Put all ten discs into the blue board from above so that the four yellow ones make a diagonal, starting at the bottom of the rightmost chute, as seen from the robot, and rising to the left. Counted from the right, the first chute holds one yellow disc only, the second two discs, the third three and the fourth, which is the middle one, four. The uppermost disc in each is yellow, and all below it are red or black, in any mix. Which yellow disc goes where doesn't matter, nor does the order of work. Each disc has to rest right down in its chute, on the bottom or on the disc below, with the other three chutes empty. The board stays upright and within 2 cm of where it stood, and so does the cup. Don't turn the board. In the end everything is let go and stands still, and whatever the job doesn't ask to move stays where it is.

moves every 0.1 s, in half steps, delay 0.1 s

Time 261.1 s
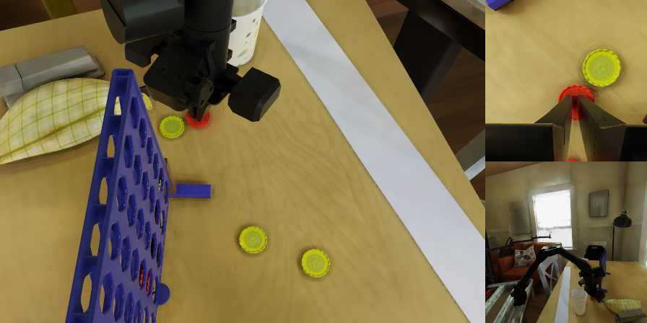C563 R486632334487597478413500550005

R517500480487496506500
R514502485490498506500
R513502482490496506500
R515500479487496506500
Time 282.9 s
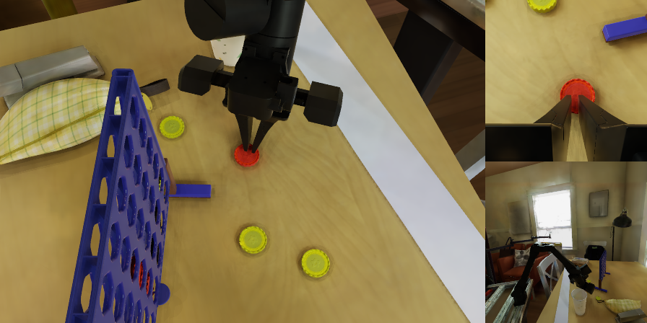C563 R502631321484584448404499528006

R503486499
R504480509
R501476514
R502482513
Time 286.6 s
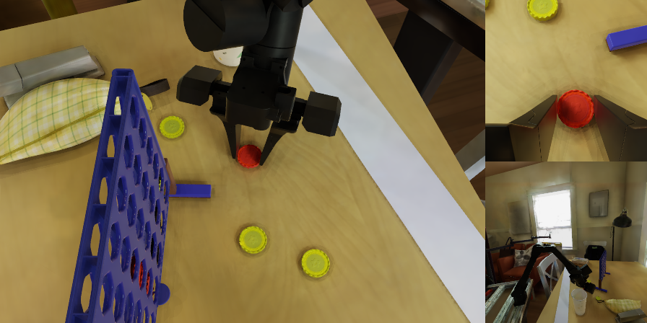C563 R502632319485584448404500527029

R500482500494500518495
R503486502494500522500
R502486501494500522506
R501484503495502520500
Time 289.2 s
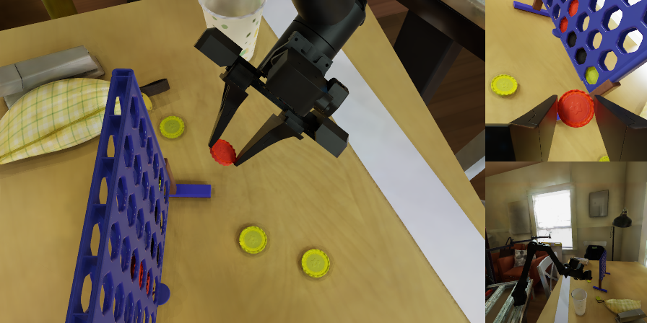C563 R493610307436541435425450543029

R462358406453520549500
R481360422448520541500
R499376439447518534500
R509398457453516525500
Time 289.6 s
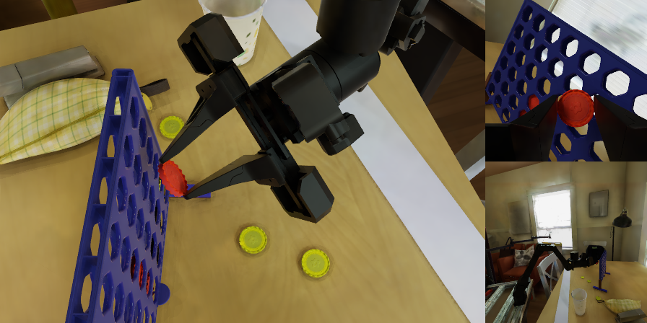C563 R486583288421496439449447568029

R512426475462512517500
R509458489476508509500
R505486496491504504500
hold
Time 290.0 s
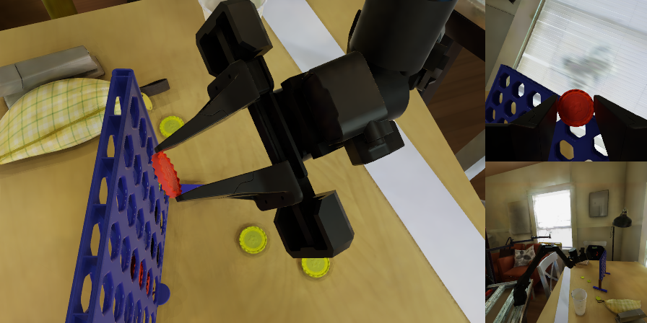C563 R488570283418474448461459582029

hold
hold
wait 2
R488496500499502506500
R478488501497506510500
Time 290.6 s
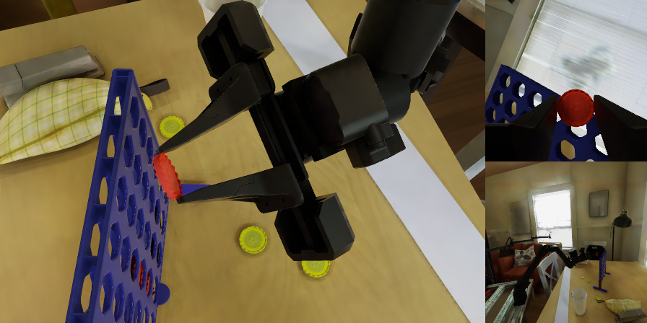C563 R488570283418474449461459583029

R478486501497508512500
R481488501498506511500
R485488498499504509500
R483490502498506508500
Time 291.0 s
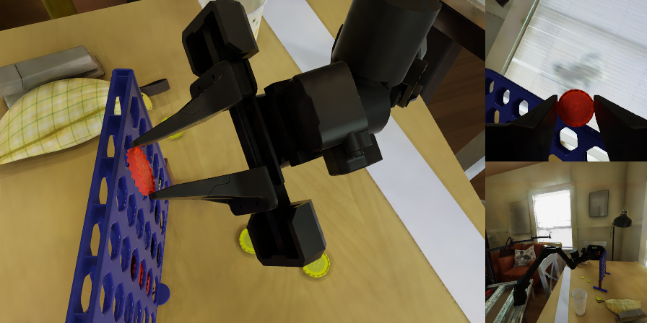C563 R484568283419467452468458585029

R486490501498506508500
R491492499499504506500
R488494500498504508500
R488498500497506512500
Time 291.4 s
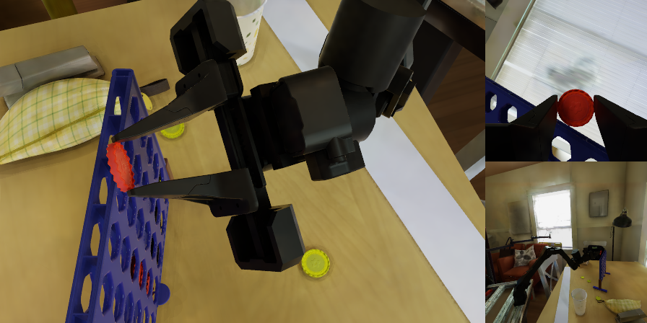C563 R481566283419462455472458586029

R488498500496506514500
R490498501497506512500
R493498500497506510500
R493500500497504510500
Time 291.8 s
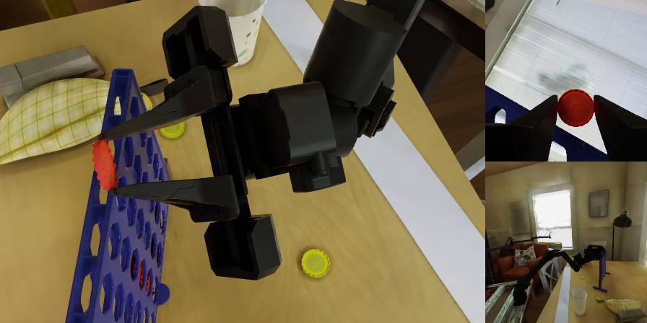C563 R479566283421454459479457588029

R490498501499504506500
R490502501
R496502500
R498506499
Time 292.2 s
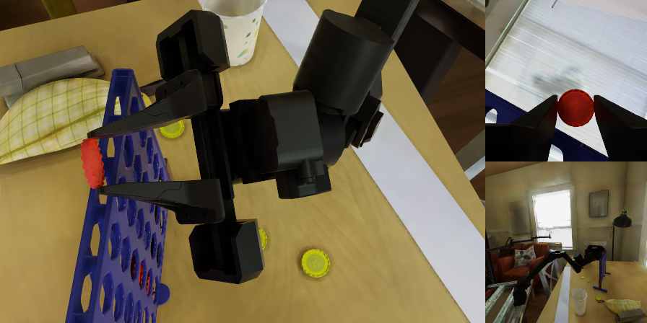C563 R477566283421451462483457589029

R498508499
R501510498
R500508500
R500508500
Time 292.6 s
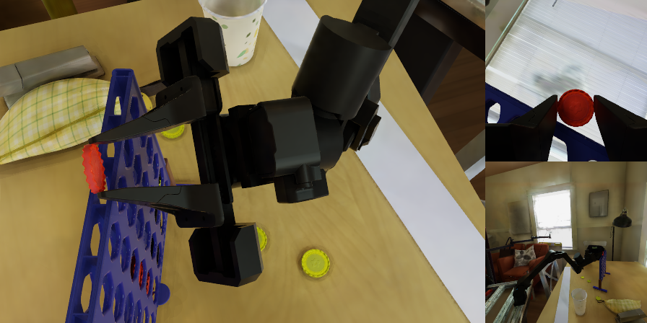C563 R477568283421451462483457589029

R500508500
hold
hold
hold
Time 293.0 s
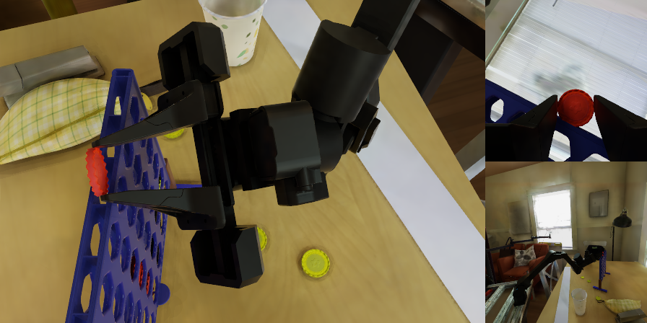C563 R477569283421451462483457589029

hold
R500496500500500500514
R500494500500500500508
R510492503501496494500
R517492507503494488500
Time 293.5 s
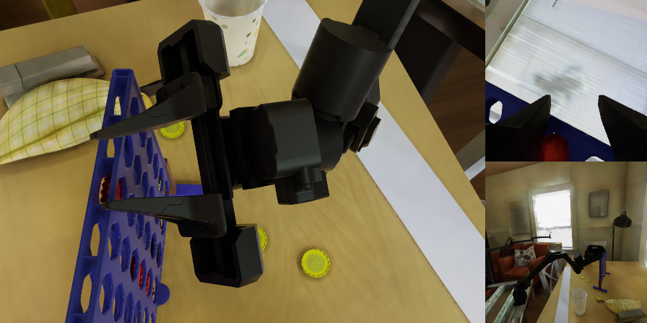C563 R477568283421452461483457589037

R512496507503496490500
R513494505504492486500
R517490507507490476500
R520488509510490471500
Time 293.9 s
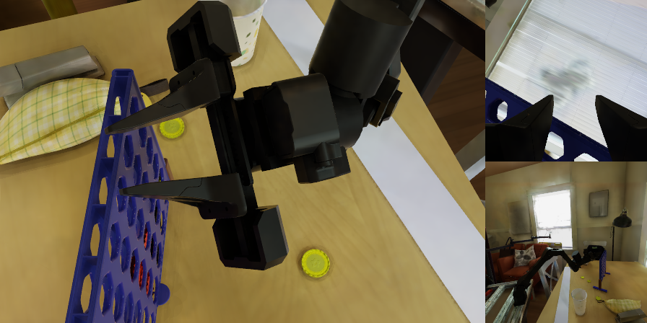C563 R480567285419461457475457586036

R521488508511490469500
R520488509513492470500
R522488510513494470500
R523488509515494471500
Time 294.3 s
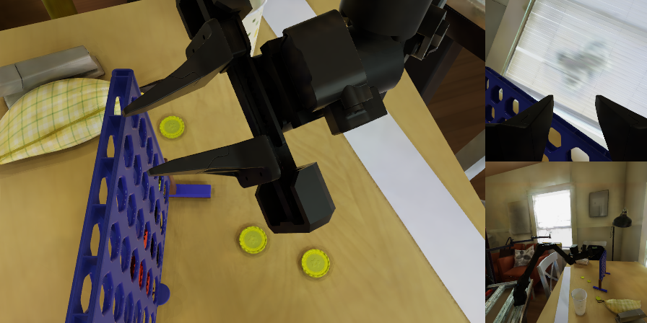C563 R484564287416482450461457581036

R523490509516494472500
R513492505509496484500
R503496502
hold
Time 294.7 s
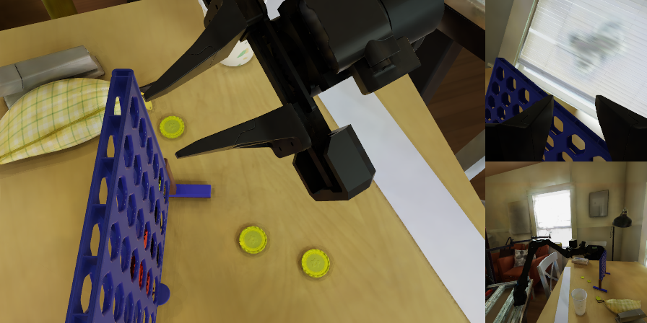C563 R488562288416499446452458577036

hold
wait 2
R499508497502500497500
R500536488507496488500
R501570479513490478500
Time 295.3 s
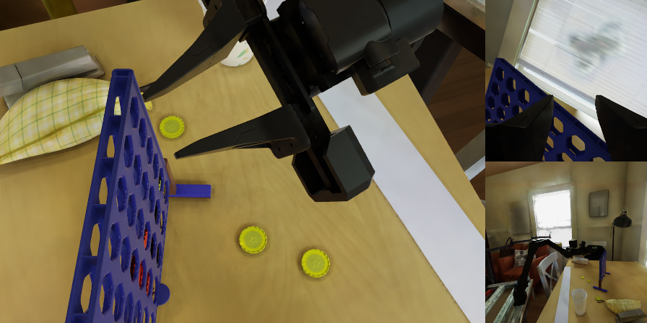C563 R487563287416500446451457576036

R501606475519484465500
R506632478522484455500
R515650486525484445500
R528658496527486439500
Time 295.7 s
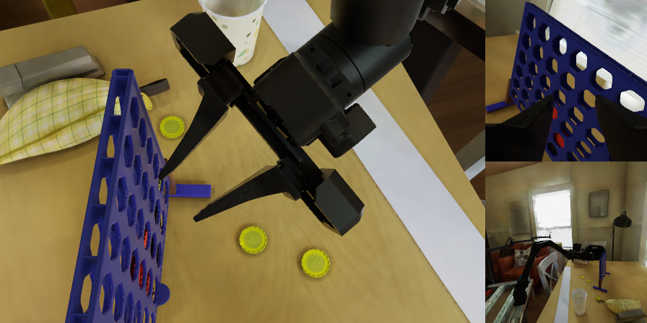C563 R489585284425529441434463565036

R538654511526492436500
R545640522523496437500
R548624528521500440500
R547600530519502448500
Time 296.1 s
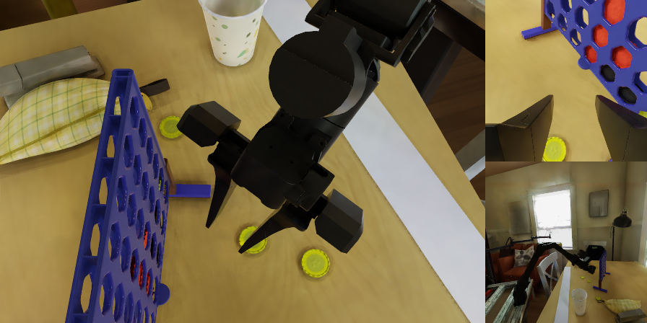C563 R497615287449567446420486558036

R539572528516504461500
R525542517510504476500
R510516506503502490500
hold
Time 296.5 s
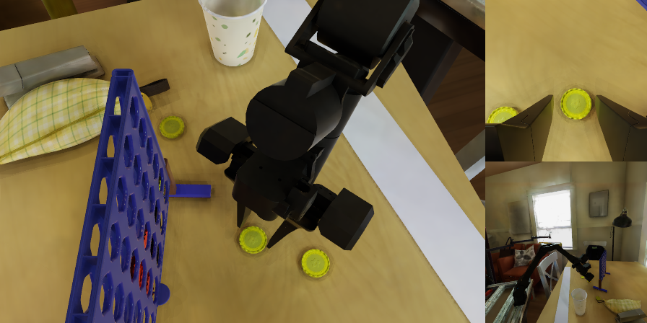C563 R504627292466582454420499559036

hold
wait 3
R499504502500500500507
R499508502500498500507
R499510502
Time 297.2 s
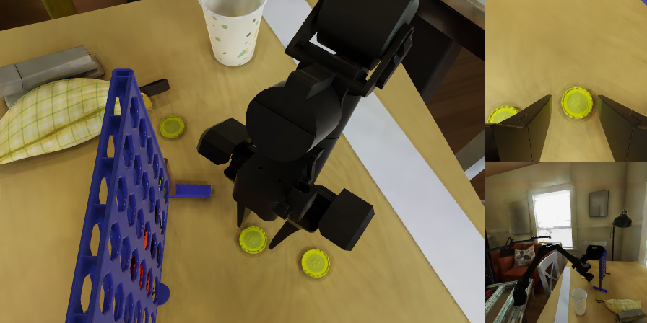C563 R504628292466582454420500560041

R498510503
R496508502
R499508502
R498508499
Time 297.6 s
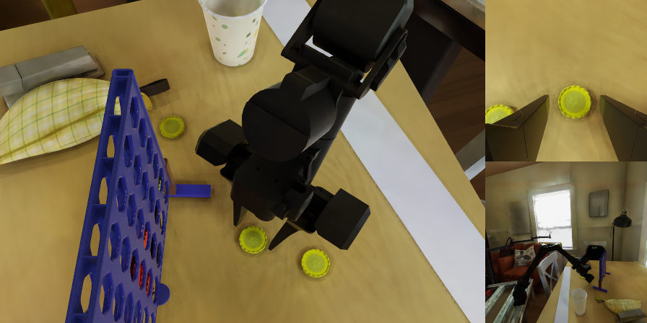C563 R503629293466582454419500559043

R498508499
R497510498
R497508498
R498508496
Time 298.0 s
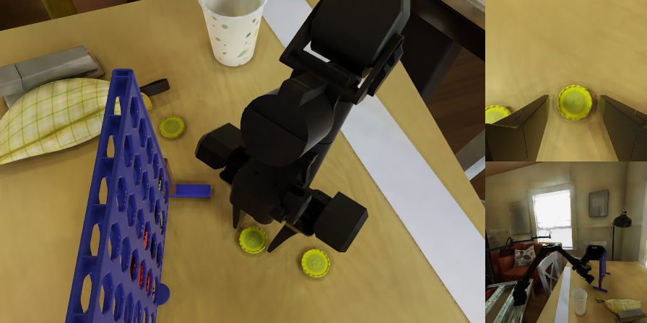C563 R503631292466582454419500559043

R496508495
R496508495
R498508496
R498504499
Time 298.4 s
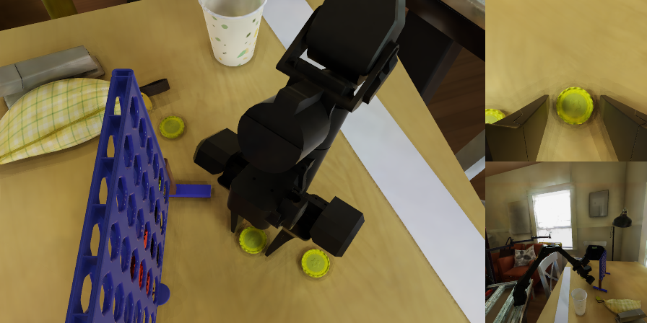C563 R502633292466582454419500559043

hold
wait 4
R500500500500502500495
R501500498500500500495
R503500499500500500493
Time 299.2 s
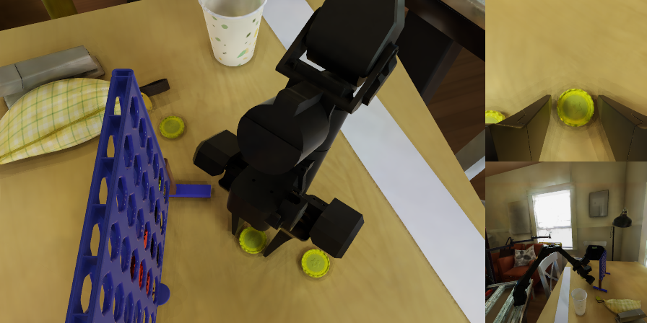C563 R502633291466582454419500559038

R500498500500500500493
R499500502500500500495
R500500500500500500494
R500492500500500500495
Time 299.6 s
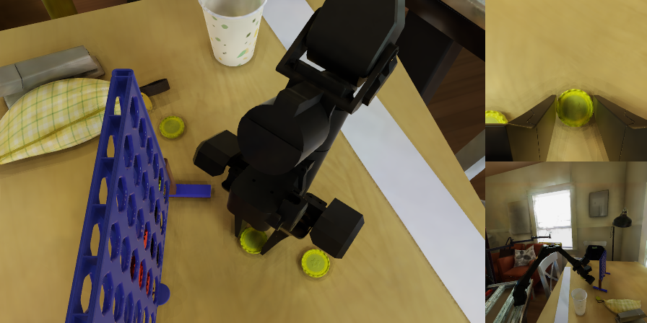C563 R502633291466582454419500559030

R500482500500500500495
R499480502498498508495
R498482499493496517495
R500488500491496520500
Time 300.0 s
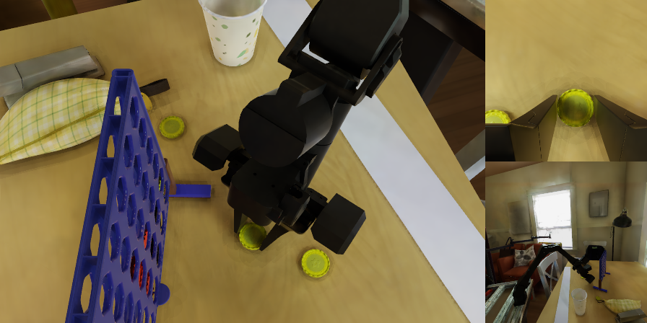C563 R502630292464581453419498559029

R498488499491496520506
R498486499491498520500
R500486500491498520500
R498484499489498519500
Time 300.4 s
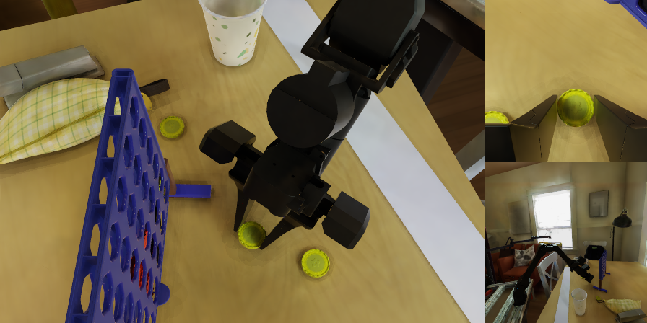C563 R502628292455572447418491557029

R498486499489498519500
R500492500496498511500
hold
hold
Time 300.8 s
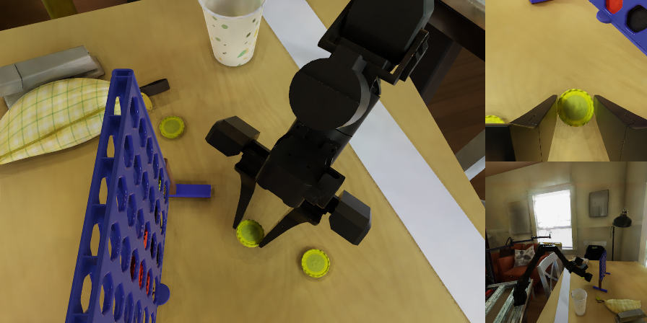C563 R502626291449564443419485556029

hold
hold
R494492494497500505500
R480472479491500516500
R467446462485500529500
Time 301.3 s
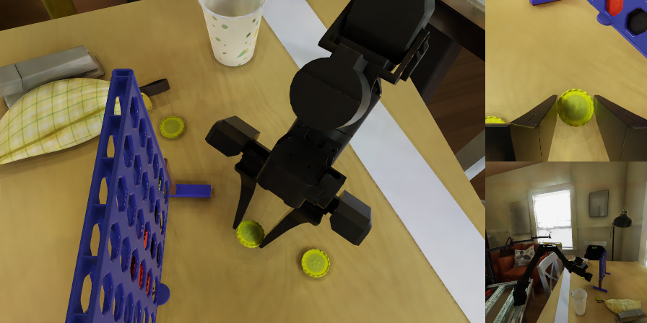C563 R501625290447562442419484556029

R454418448480500542500
R450394443475502550500
R453376447471506557500
R458366457468512558500
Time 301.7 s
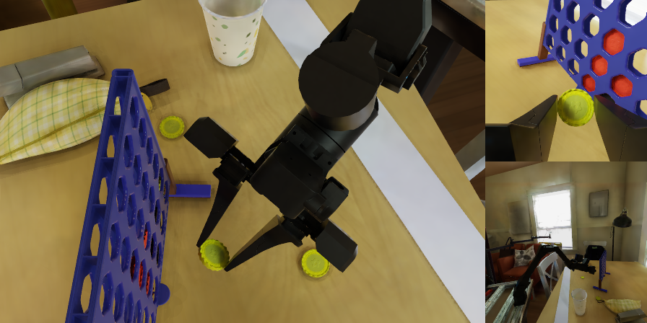C563 R492608280432534435426469560029

R469364470467516557500
R480368483468516551500
R490382497469518545500
R497406505473516535500
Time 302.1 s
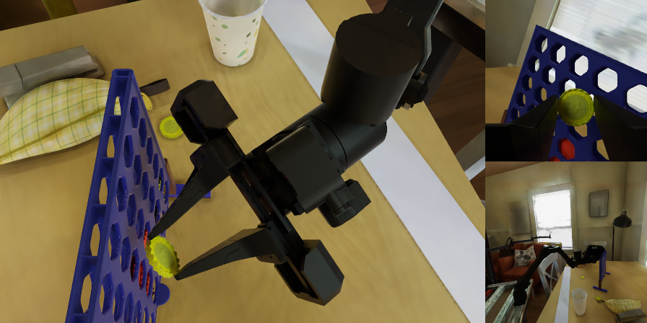C563 R485582273421491439447460575029

R501430510479514525500
R502460508489508515500
R500484504496504507500
hold
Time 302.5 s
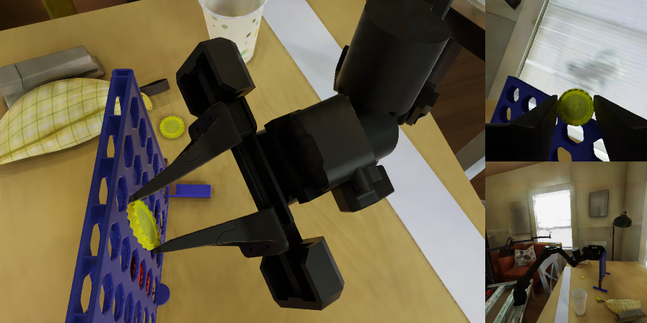C563 R485569274420471448459462583029

hold
hold
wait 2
R491494499498504508500
R479486499495508516500
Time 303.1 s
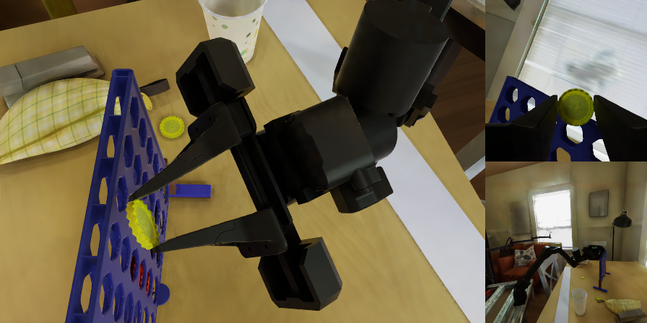C563 R485569274420470448460462584029

R475482499495512520500
R483486502497510517500
R487492502496508514500
R491498499497506512500
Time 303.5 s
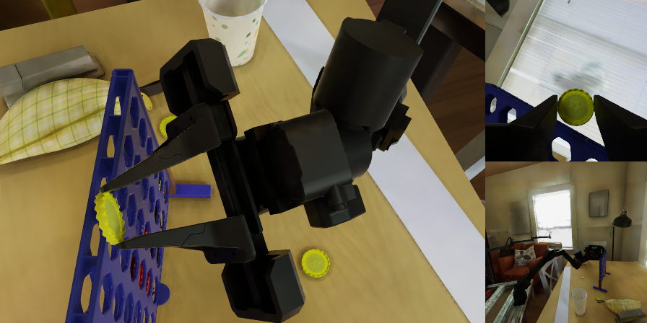C563 R481566274421459454471460587029

R488498500497506512500
R490498501496506511500
R493496500496506511500
R493496500497506510500
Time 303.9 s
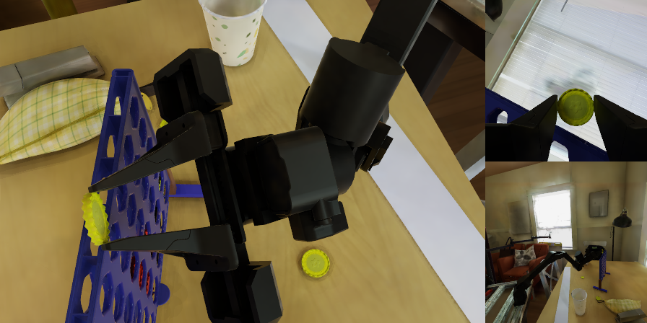C563 R479566274423452459477460589029

R493500500499504506500
R491502499
R493502500
R497502501
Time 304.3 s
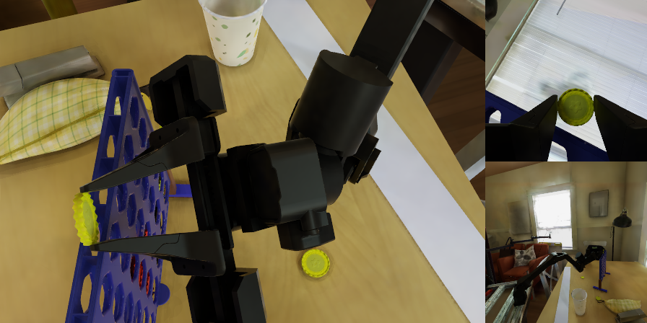C563 R477566274424448461481460590029

R500506500
R500508500
R500510500
R503510499
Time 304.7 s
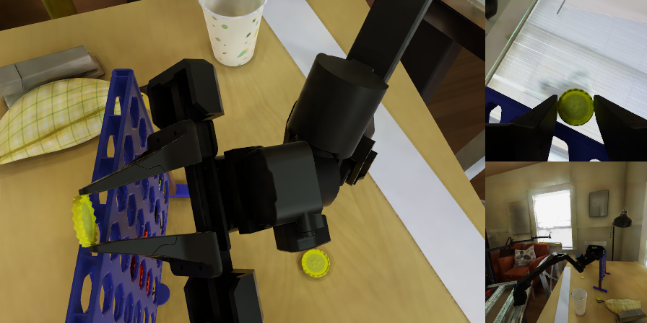C563 R477568274424449461481460590029

R500506500
hold
hold
hold
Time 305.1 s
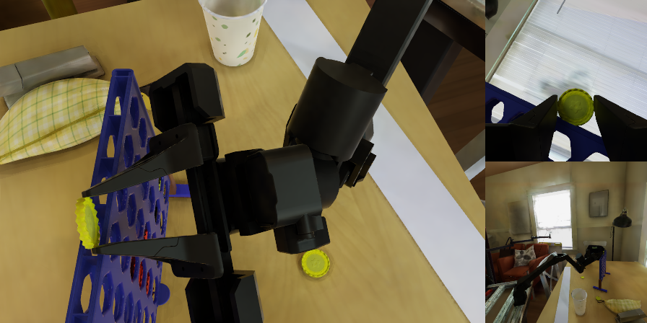C563 R477569275424448461481460590029

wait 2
R500498500500500500514
R500494500500500500508
R506492501500498496500
R511494504502496492495
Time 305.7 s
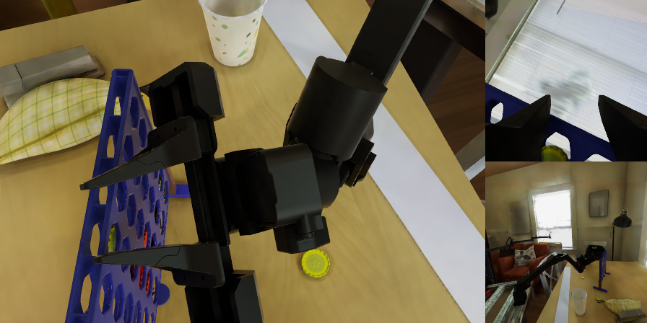C563 R477568275424449461481460590037

R513494505503494490500
R510496506502496492500
R514492508506492482500
R520488509510488471500
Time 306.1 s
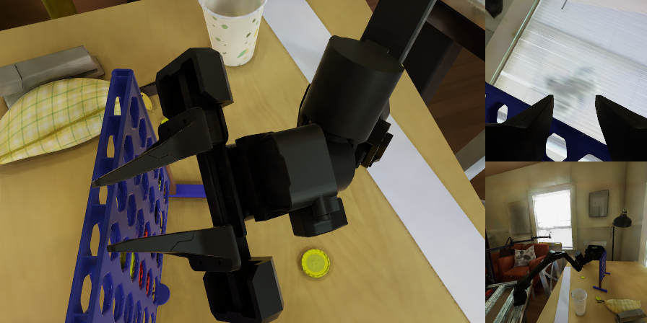C563 R479567276422455457475459588036

R522484510510488467500
R522486510512488468500
R513492505509494480500
R505496503504498493500
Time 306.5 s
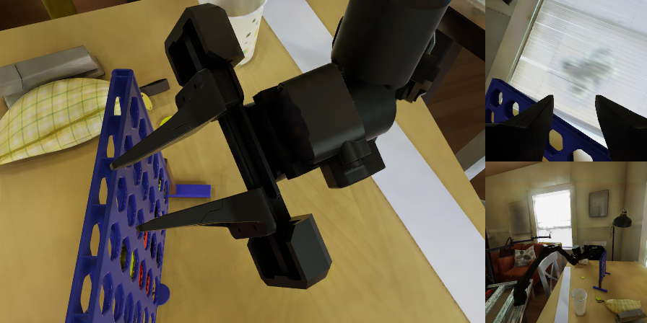C563 R483565277418476448460460582036

hold
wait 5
R501504498
R502516492504496493500
R505532484510492487500
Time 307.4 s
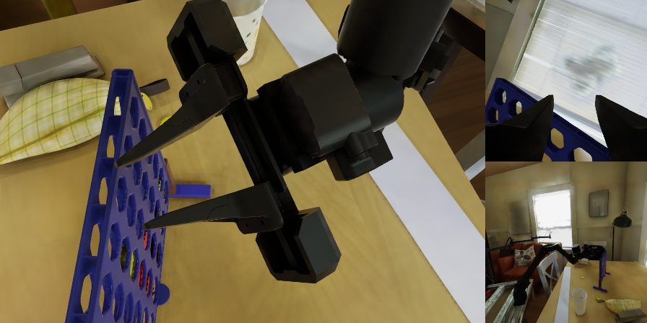C563 R484565277418478447458460582036

R510552476516488481500
R516568472520484474500
R522582474521482468500
R530594476524480463500
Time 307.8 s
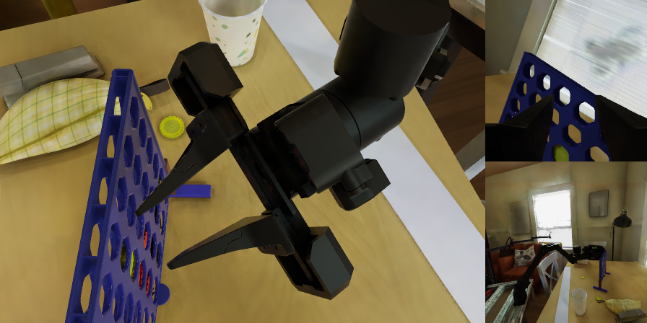C563 R486576273421497439446458573036

R538604483527482458500
R545610494529482454500
R554610504528484452500
R561608515529488450500
